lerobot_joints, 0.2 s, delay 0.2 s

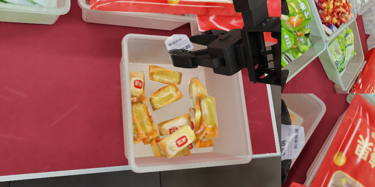R joints -38 -49 46 -125 -115 62 -63, 376 -100 155, 39 26 -88, 53 -85 -2, 63. L joints 21 22 66 -110 -3 28 -95, 271 541 223, 70 -44 -57, -52 -85 1, 92. Camera 157 198 699, 19 -33 -92, -7 -94 33
{"right_j1.pos": -37.8, "right_j2.pos": -49.5, "right_j3.pos": 46.0, "right_j4.pos": -125.4, "right_j5.pos": -114.6, "right_j6.pos": 61.5, "right_j7.pos": -63.0, "right_grip.pos": 68, "left_j1.pos": 21.2, "left_j2.pos": 22.4, "left_j3.pos": 65.8, "left_j4.pos": -110.0, "left_j5.pos": -2.8, "left_j6.pos": 27.8, "left_j7.pos": -94.9, "left_grip.pos": 100}

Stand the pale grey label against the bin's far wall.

{"right_j1.pos": -41.8, "right_j2.pos": -47.8, "right_j3.pos": 56.4, "right_j4.pos": -123.0, "right_j5.pos": -130.1, "right_j6.pos": 29.0, "right_j7.pos": -88.4, "right_grip.pos": 61, "left_j1.pos": 21.2, "left_j2.pos": 22.4, "left_j3.pos": 65.8, "left_j4.pos": -110.0, "left_j5.pos": -2.8, "left_j6.pos": 27.8, "left_j7.pos": -94.9, "left_grip.pos": 100}
